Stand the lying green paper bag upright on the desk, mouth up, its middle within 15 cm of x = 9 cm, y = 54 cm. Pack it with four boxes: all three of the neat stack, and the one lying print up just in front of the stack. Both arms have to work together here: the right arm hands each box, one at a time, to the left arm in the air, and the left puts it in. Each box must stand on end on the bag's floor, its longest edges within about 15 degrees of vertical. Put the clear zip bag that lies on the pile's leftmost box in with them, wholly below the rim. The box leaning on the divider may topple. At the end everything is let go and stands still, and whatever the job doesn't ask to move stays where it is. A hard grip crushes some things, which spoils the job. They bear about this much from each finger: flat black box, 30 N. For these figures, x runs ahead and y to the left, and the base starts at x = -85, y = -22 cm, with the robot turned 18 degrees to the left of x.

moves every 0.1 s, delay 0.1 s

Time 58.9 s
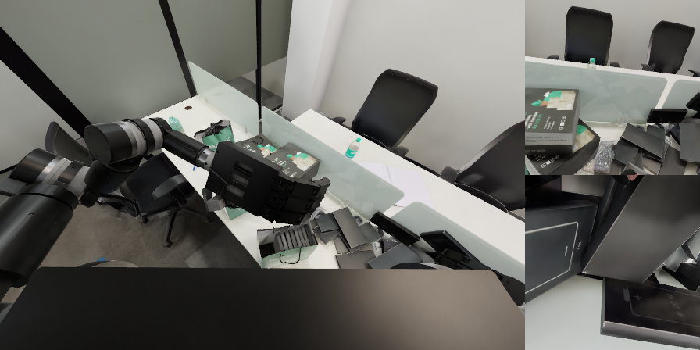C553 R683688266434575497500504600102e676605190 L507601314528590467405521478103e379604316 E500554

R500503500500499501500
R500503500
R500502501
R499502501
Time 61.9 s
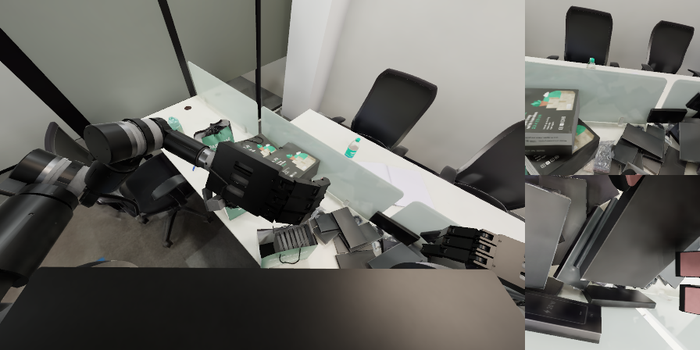C553 R644647277424561476488524596069e682573181 L507601314528590467405521478103e379604316 E500554

R463470514495496504500
R479484508497498502500
R495497502
hold
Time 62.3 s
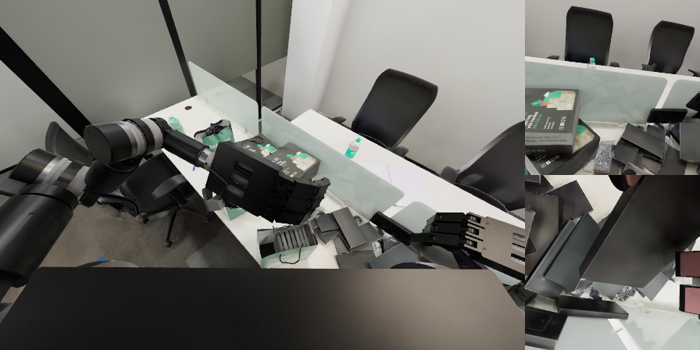C553 R633638281423556470484529594069e686567185 L507601314528590467405521478103e379604316 E500554

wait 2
R500500501e502499503
R503499504499499500500e507496509
R506498508497498500500e513491518
R506497513496497500500e519486527
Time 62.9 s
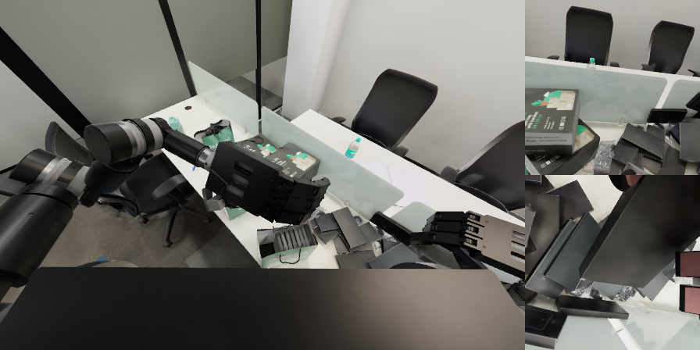C553 R634638282423556468483530594069e688566188 L507601314528590467405521478103e379604316 E500554

R506496519495496500500e523482537
R504496525494496500500e525481546
R499496530493495501500e524481555
R492497534492494502500e523482565
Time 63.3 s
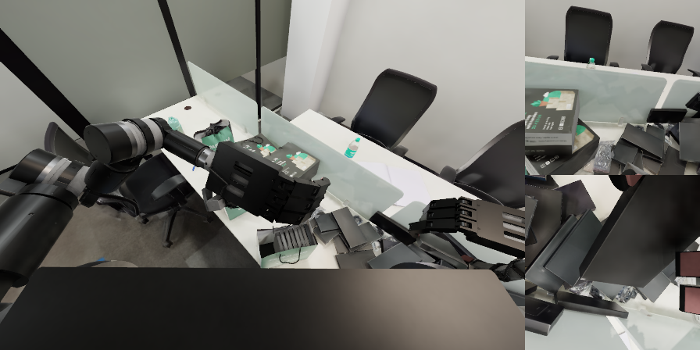C553 R636636291425552460478537590069e696559205 L507601314528590467405521478103e379604316 E500554

R484498539492494502500e519485573
R474500542491493503500e513491579
R462502542491493505500e506498584
R450504542490493507500e498506586
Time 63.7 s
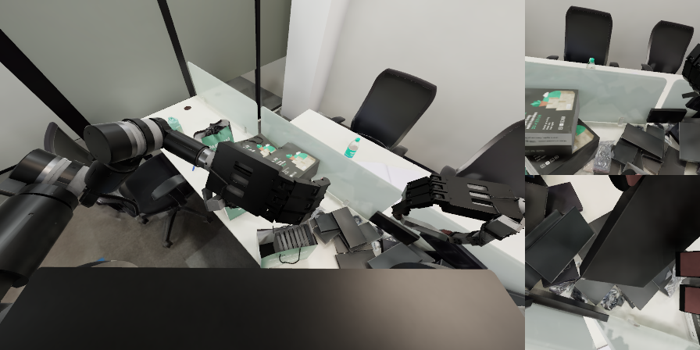C553 R627635308427543447468547582069e702554236 L506601314528590467405521478103e379604316 E500554

R439505539490493509500e490512588
R429506534489493510500e481520585
R421506528488493511500e474527580
R416506521488494512500e467533573
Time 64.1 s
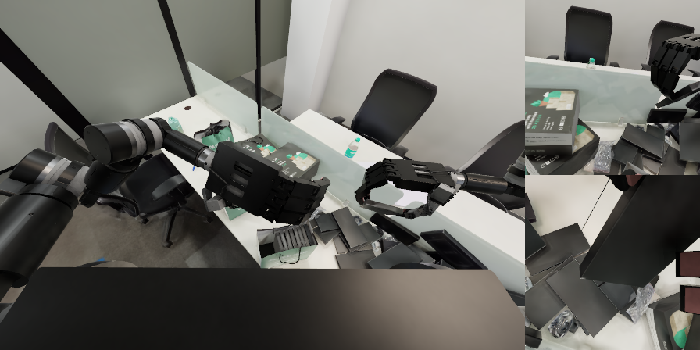C553 R600637324428524435454555570069e696560271 L506601314528590467405521478103e379604316 E500554

R413504514487495512500e461536565
R413501507487495512500e457538556
R416499501487495512500e455539546
R422496496487496511500e456537537
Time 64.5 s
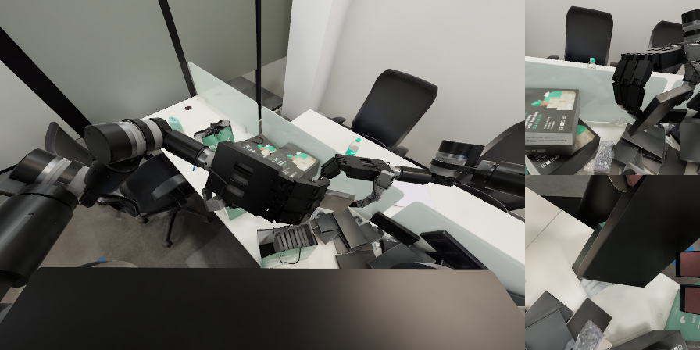C553 R563638328431498428440558555069e680575297 L506601314528590467405521478103e379604316 E500554

R430494494488497511500e459533528
R441493493490498509500e463529521
R452493492491498507500e470523514
R465494493493499506500e477517509
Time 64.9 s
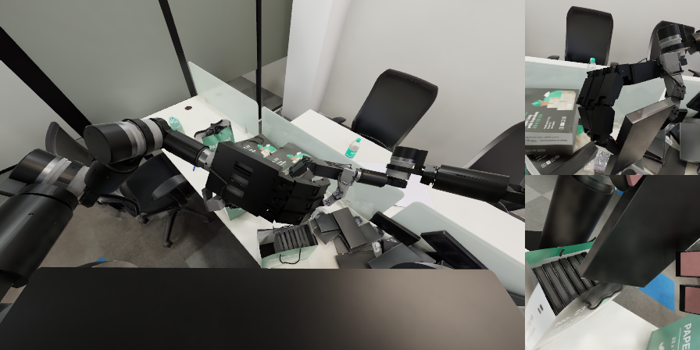C553 R536635325436476427430557543069e663588308 L506601314528590467405521478103e379604316 E500554

R480497496496500503500e487510505
R493500498e495504501
hold
hold
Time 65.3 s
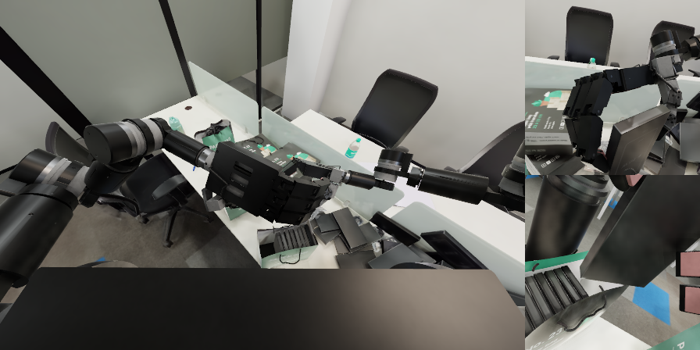C553 R529634324437470428428556540069e658592310 L506601314528590467405521478103e379604316 E500554

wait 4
L504502505e505500501
L513508518499500501500e515502500
L522517529e527505499
L527523531498500501500e531507498
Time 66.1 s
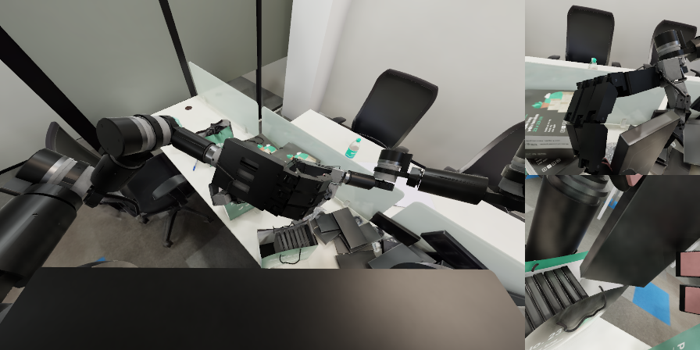C553 R529634324437470428427556539069e658592310 L510604319527590467405521478103e383605316 E500554

L524525525497501501500e529506497
L516518515e520504497
L507508504e508502499
L501502500
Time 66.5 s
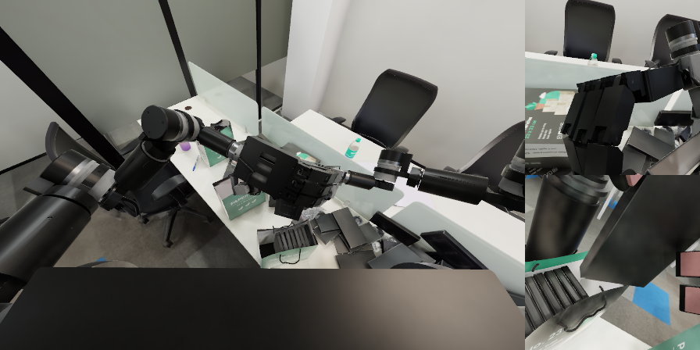C553 R529634324437470428428556539069e658592310 L518612329526590464404520478103e393607315 E500554

hold
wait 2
L500500500500500500470
L500500500500500500470
hold
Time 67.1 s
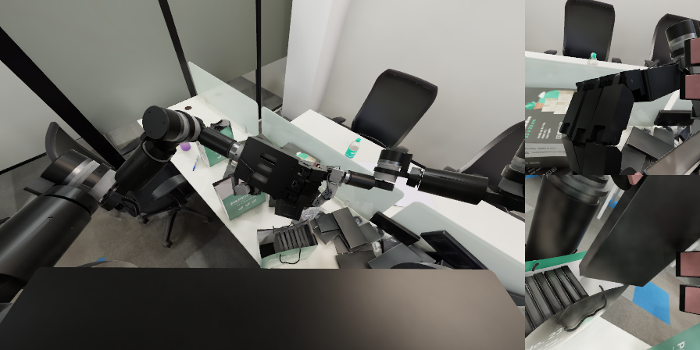C553 R529634324437470428428556540069e658592310 L518612329526590464404520478073e393607315 E500554

hold
hold
hold
R500500500501500500535
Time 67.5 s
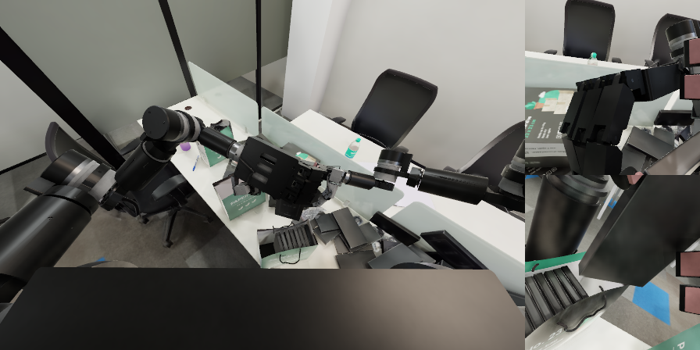C553 R529634324437470428428556540069e658592310 L518612329526590464404519478073e393607315 E500554

R500499500500500500535
R509487514500500500511
R519477528
R513485519
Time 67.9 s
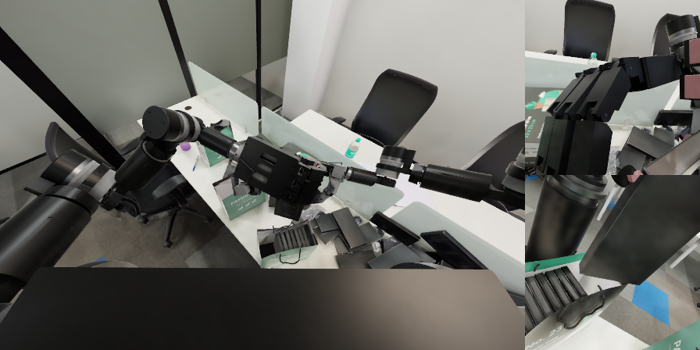C553 R531630328438469428427556539103e659589311 L518612329526590464404519478073e393607315 E500554

R503497505
hold
hold
R504502501e502499499
R517508504504501498500e509495496
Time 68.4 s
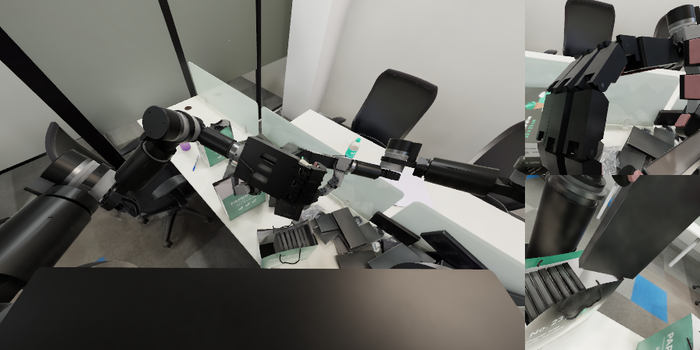C553 R534628331437470428427556540102e660586311 L518612329526590464404519478073e393607315 E500554

R534516507508502495500e520490490
R551522508511504492500e529485483
R568527508514505490500e536480476
R583528506516505489500e541477468
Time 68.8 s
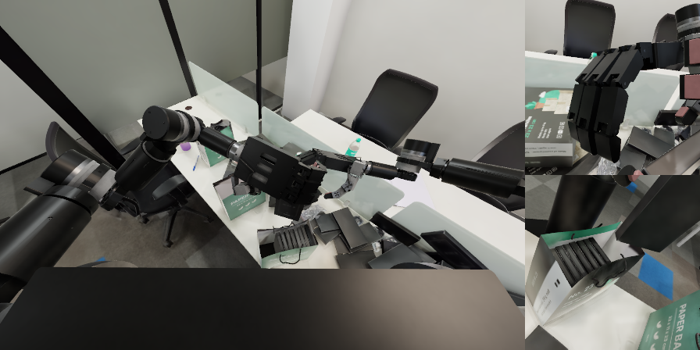C553 R551635334433486427434556551102e669581305 L518612329526590464404519478073e393607315 E500554

R595528502517505487500e544474460
R604526495518506486500e544471451
R611522486519506486500e543469442
R613517475518506485500e539468434
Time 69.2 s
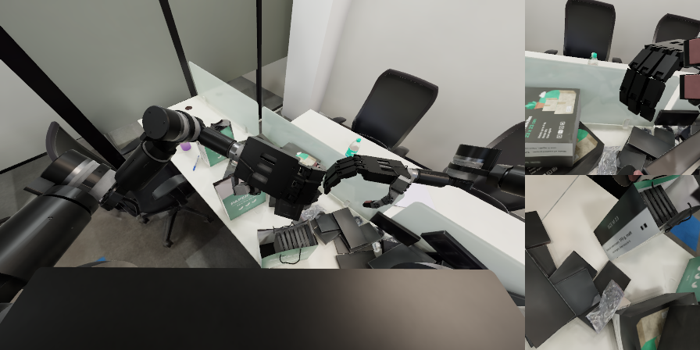C553 R592647334428519433448549570102e687570287 L518612329526590464404519478073e393607315 E500554

R611512464517507486500e533469426
R605507453516507487500e526472420
R596503442515507487500e518474416
R582500434515507489500e509478414
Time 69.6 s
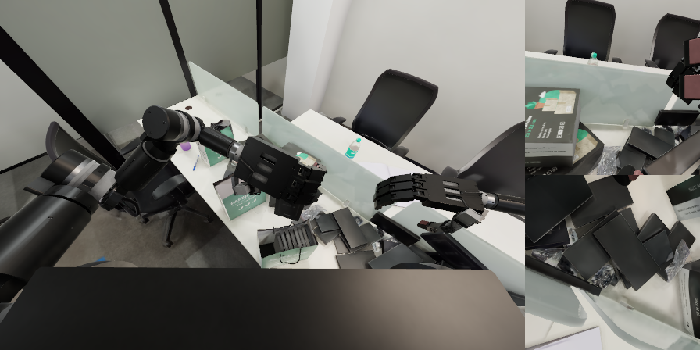C553 R638652318430550449464537586102e700557257 L518612329526590464404519478073e393607315 E500554

R566498429514507491500e500484415
R553498425512507492500e492486419
R536496428512506494500e486492423
R522496432511506496500e480496429
